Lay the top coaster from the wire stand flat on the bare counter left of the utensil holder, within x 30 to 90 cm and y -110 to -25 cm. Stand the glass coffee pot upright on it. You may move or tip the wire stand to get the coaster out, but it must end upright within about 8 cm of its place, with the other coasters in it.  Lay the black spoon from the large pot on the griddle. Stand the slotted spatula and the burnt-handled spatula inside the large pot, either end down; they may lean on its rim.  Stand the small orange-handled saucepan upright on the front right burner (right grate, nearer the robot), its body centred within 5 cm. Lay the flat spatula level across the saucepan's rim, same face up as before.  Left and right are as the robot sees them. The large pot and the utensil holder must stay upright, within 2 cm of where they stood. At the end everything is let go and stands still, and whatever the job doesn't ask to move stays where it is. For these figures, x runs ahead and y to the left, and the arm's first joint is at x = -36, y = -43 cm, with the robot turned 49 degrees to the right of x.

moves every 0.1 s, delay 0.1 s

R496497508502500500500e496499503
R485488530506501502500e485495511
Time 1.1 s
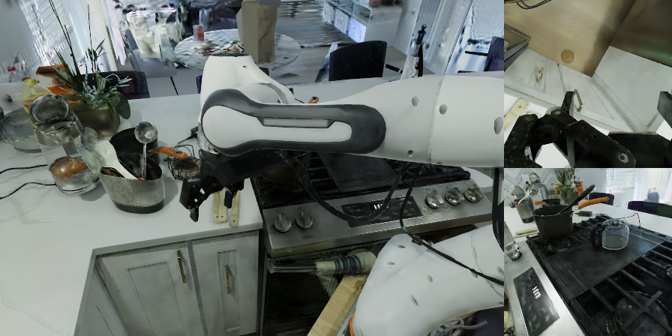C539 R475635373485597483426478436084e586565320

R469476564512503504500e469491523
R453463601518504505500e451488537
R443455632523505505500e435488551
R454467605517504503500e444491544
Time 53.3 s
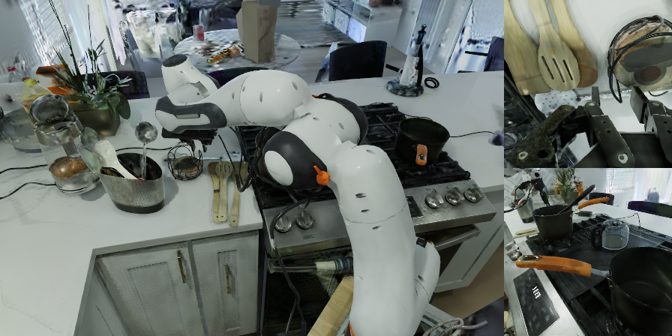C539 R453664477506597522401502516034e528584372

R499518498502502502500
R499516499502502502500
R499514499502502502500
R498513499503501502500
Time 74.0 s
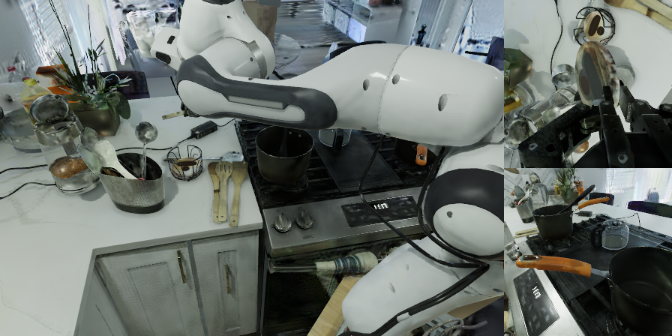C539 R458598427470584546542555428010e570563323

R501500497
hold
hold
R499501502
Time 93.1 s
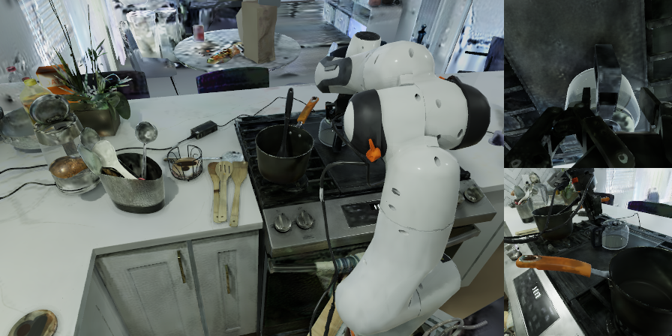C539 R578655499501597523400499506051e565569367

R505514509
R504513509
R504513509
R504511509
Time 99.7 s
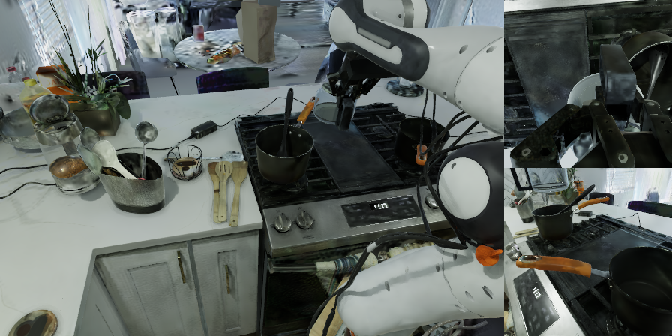C539 R563607451497598521401499489027e581564320

R500497504
R501497502
R501498501
hold
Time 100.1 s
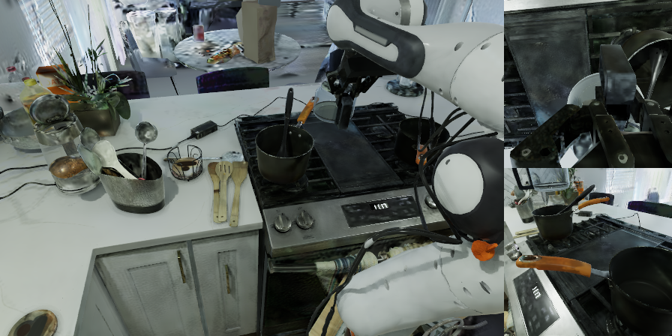C539 R562606452498598520400500490027e580564322

hold
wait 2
R492501501500498500490e500500501
R468501506501494499490e498498508
R429502512501488498490e493497519
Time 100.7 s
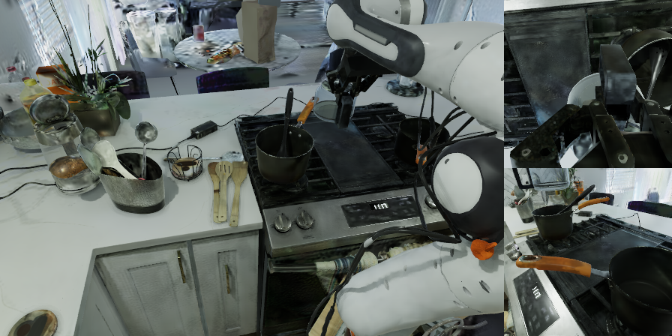C539 R562606452498598520401500490027e580564323

R383504514502482496490e486495532
R400504514502486497490e486495529
R371508508503482497490e478495536
R342512494503476497490e468497540
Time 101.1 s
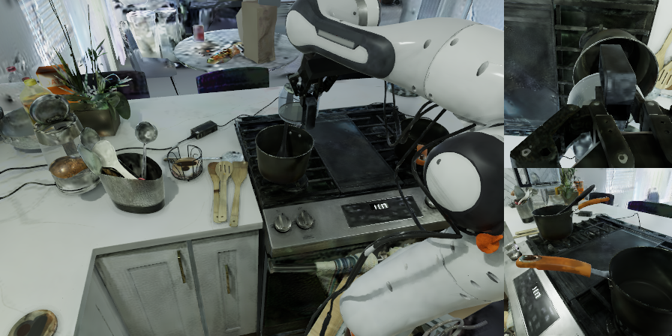C539 R533607452498598520403504474027e577563328

R375509494503481499490e474498531
R341514469503476499490e463500533
R393510478503484500490e473501522
R358515448503478501490e462503522
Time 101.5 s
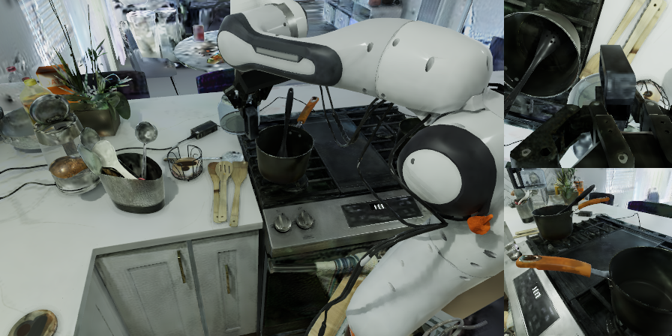C539 R491611443497598521412507453027e569562337

R399510462502484502490e472503515
R363518423502477502490e459505514
R402514443501484502490e469504510
R374522401500478503490e458508507
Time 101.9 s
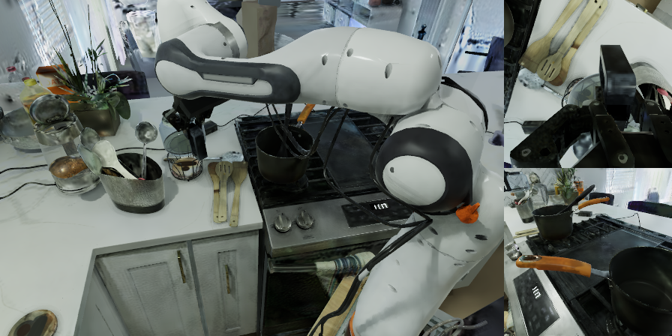C539 R456615423493598521424508436027e559563341

R411516428500484503490e469506505
R393523388499478504490e460509500
R426516421499485504490e471507500
R415522384498481504490e463510494
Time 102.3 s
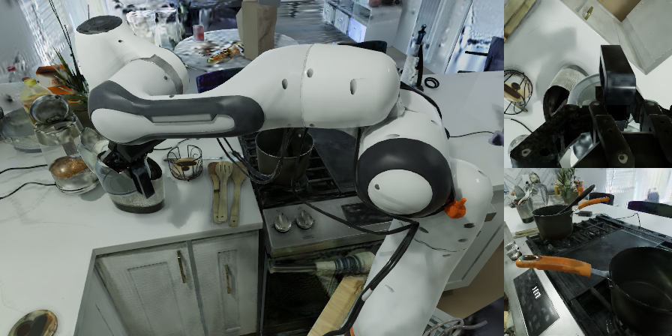C539 R427622392488598518439507421027e549565341

R418526360497478503490e459513488
R437520390498483503490e467511489
R445522384497483503490e467512486
R459518403497486503490e473511487
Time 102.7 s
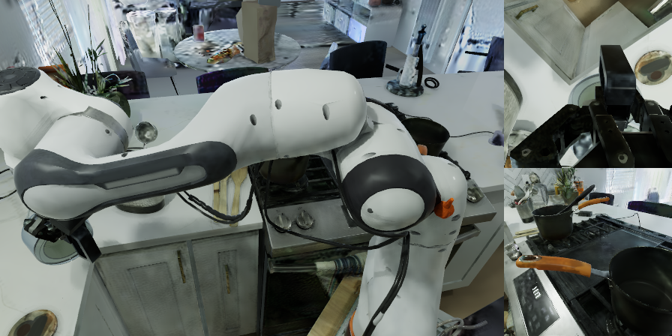C539 R408629351484598512456504410027e539568337

R469513428497489503490e479509490
R479507458498494503490e487506494
R487502484499498503490
R491499501
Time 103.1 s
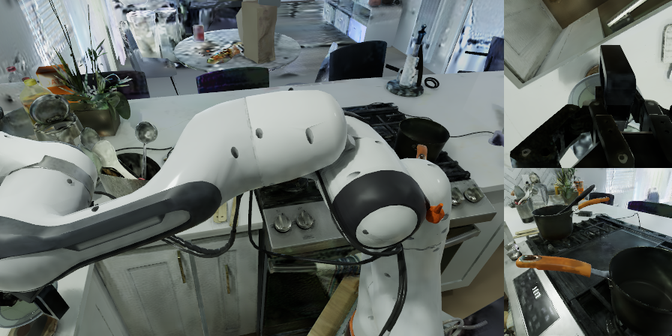C539 R402634327483598508467502406027e533570333

R493497506
R494498506
R494499505
R495500504
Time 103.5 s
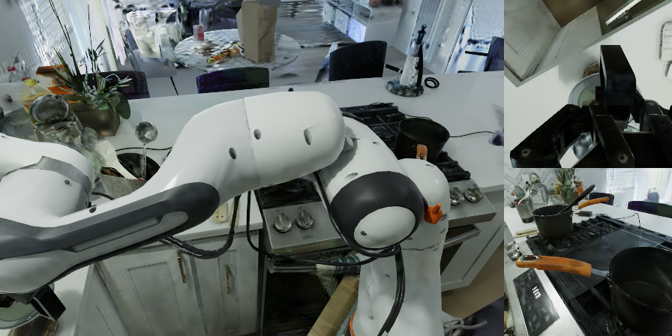C539 R401633327482598508467501406027e533570333

R497501503
hold
hold
hold
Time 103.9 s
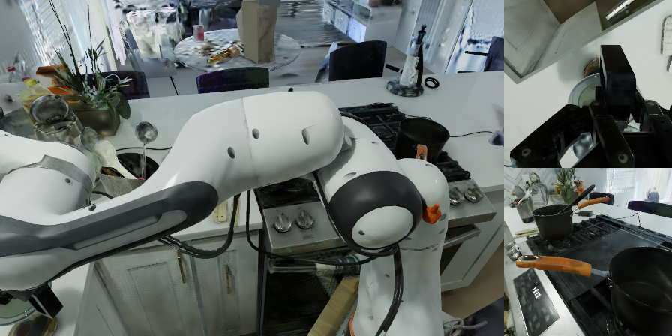C539 R399633328480598508466500406027e533570334

R502500499
R502500499
R502500499
R502500499
R502500499
R502500499
R502500499
R502500499
R502500499
hold
hold
R501499499
R501499499
R501499499
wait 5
R496511500
R491523501
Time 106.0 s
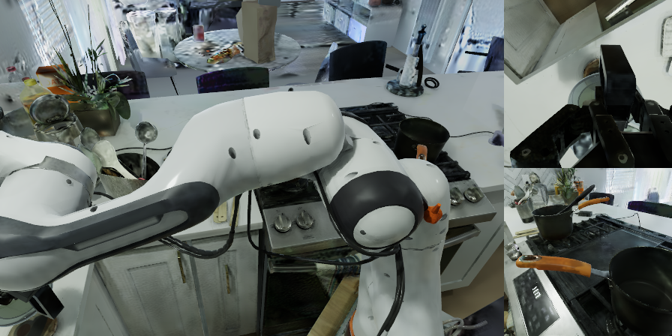C539 R400633328480598507466500406027e533570334

R487535502
R483543503
R480547505
R478548506
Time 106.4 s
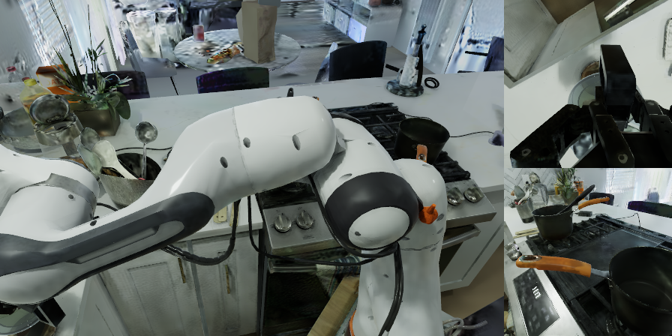C539 R398640328480598507467500406027e532571334

R477546507
R478542507
R482532507
R484527506
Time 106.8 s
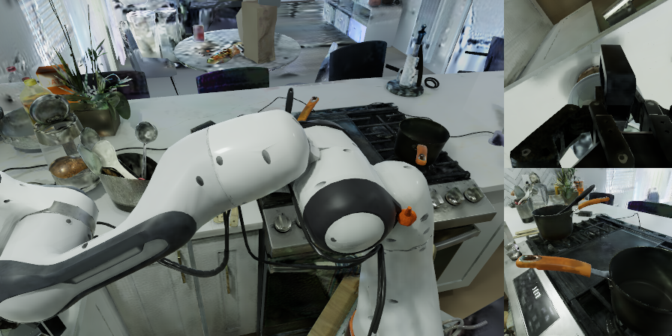C539 R394653328480598505467499406027e526574334

R486523506
R487520506
R489515507
R491514507
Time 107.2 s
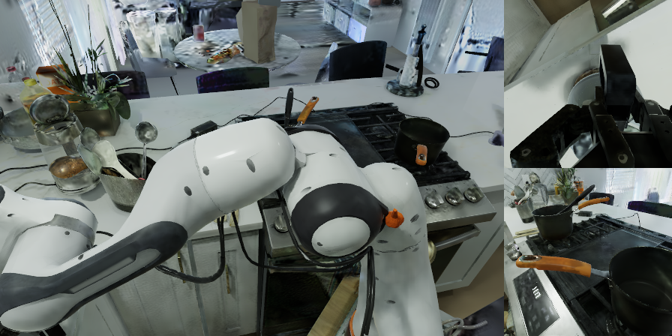C539 R391661328481598505467498405027e522576335

R492513507
R493513506
R493514506
R494514506
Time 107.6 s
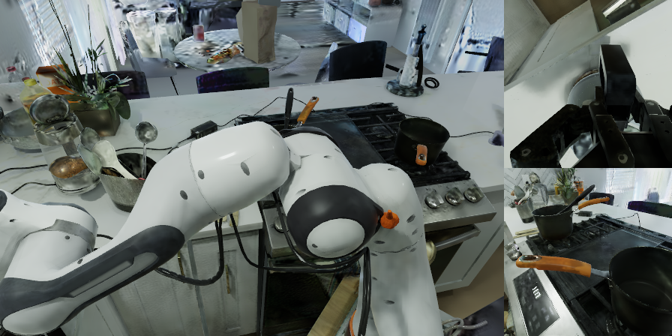C539 R390663328480598504468498405027e521577335

R494515506
R495513506
R495510506
R495507506
